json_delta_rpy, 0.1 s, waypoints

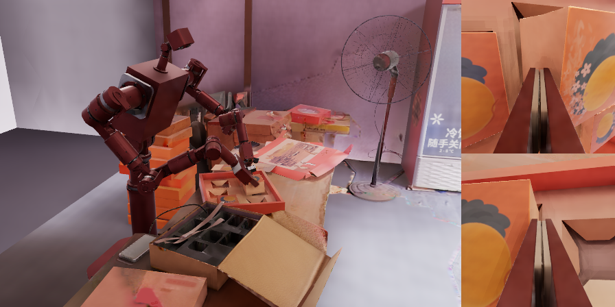R 507 -64 94, 53 41 -74, 50 -86 -12, 0. L 456 24 90, 34 -40 -85, 37 -78 51, 0. Camera 977 -1679 846, -32 88 -34, 94 34 0

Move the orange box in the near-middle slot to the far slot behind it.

{"right": {"position": {"x": 6.8, "y": 4.6, "z": 0.0}, "rotation": {"roll": 0.5, "pitch": -0.6, "yaw": 0.0}}, "left": {"position": {"x": 7.5, "y": 2.7, "z": 2.0}, "rotation": {"roll": -0.2, "pitch": 0.0, "yaw": 0.0}}}
